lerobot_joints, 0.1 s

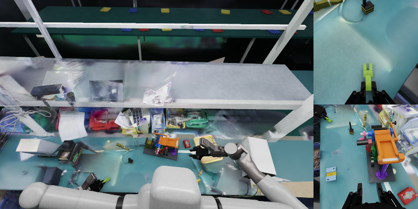R joints 81 93 -90 -124 57 18 48, 320 -172 236, 17 76 -63, 97 -24 -3, 29. L joints 16 109 73 -99 -55 -51 -9, 174 434 29, 50 -52 -70, -72 -69 0, 11. Camera -52 57 1192, 63 0 -77, 2 -100 1
{"right_j1.pos": 80.9, "right_j2.pos": 93.5, "right_j3.pos": -89.5, "right_j4.pos": -123.7, "right_j5.pos": 56.6, "right_j6.pos": 18.5, "right_j7.pos": 48.5, "right_grip.pos": 41, "left_j1.pos": 16.2, "left_j2.pos": 109.0, "left_j3.pos": 73.2, "left_j4.pos": -99.2, "left_j5.pos": -55.1, "left_j6.pos": -51.1, "left_j7.pos": -8.7, "left_grip.pos": 16}

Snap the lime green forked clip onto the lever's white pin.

{"right_j1.pos": 80.9, "right_j2.pos": 93.5, "right_j3.pos": -89.5, "right_j4.pos": -123.7, "right_j5.pos": 56.6, "right_j6.pos": 18.5, "right_j7.pos": 48.5, "right_grip.pos": 41, "left_j1.pos": 14.6, "left_j2.pos": 112.9, "left_j3.pos": 71.3, "left_j4.pos": -103.5, "left_j5.pos": -49.3, "left_j6.pos": -51.6, "left_j7.pos": -8.4, "left_grip.pos": 0}
